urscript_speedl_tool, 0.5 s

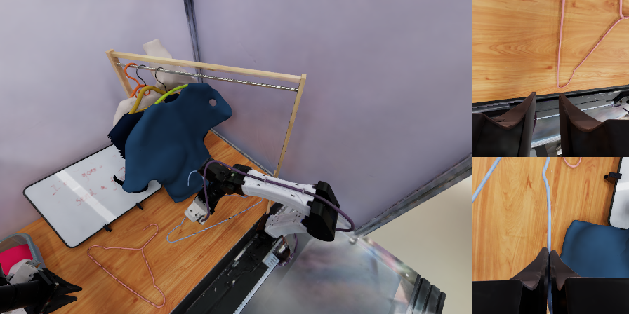R -144 659 304, -68 69 -25, -71 -51 49, 4. L -491 697 38, 23 94 25, 44 -33 84, 23. Camera 834, 0 77 63, 100 0 0

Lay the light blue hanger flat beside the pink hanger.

speedl(in_tool([-0.052, -0.089, 0.197, 0.65, 0.56, 0.59]), a=5) # right
rq_move(255) # right
speedl(in_tool([0.000, 0.000, 0.000, 0.00, 0.00, 0.00]), a=5) # left
rq_move(186) # left
